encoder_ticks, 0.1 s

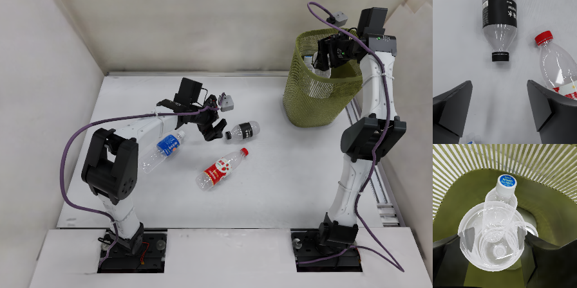R joints -10 133 148 -58 -27 -26, 573 -337 246, 71 34 -62, 46 -89 4, 54. L joints -26 106 78 -20 34 33, 385 32 116, 25 -74 -63, -95 -31 -1, 69. Camera -110 41 852, 50 0 -87, -1 -100 0
1938,3560,3737,1386,1742,1751,54,1753,3257,2934,1819,2430,2428,69

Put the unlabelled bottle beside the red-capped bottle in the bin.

1939,3582,3712,1366,1716,1716,13,1753,3257,2934,1819,2430,2428,68
